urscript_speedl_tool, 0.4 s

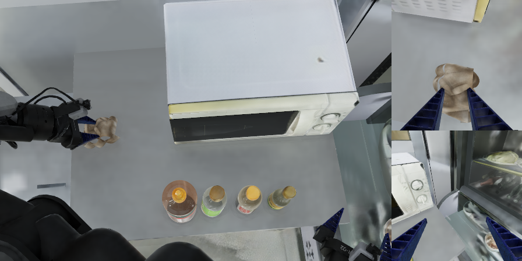R 371 881 79, 52 24 82, 85 -4 -52, 103. L -278 1029 351, 65 74 18, 28 -1 -96, 39. Camera 1124, 0 95 32, 100 0 0

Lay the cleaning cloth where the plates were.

speedl(in_tool([0.000, 0.000, 0.000, 0.00, 0.00, 0.00]), a=5) # right
rq_move(0) # right
speedl(in_tool([-0.042, -0.236, -0.006, 0.07, 0.00, -0.05]), a=5) # left
rq_move(255) # left
